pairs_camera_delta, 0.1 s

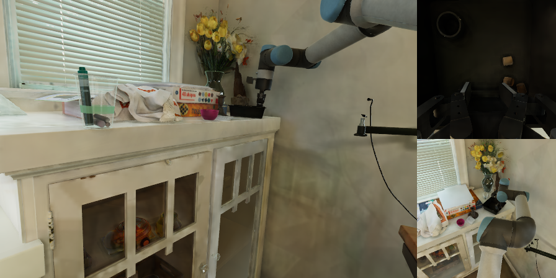R 241 -128 1118, -13 97 19, 25 -15 96, 43. Camera 466, 6 -98 -17

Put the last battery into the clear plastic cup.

position x=+0 y=+0 z=+0 rotation rx=-0.1 ry=+0.0 rz=-0.2 grip=-40
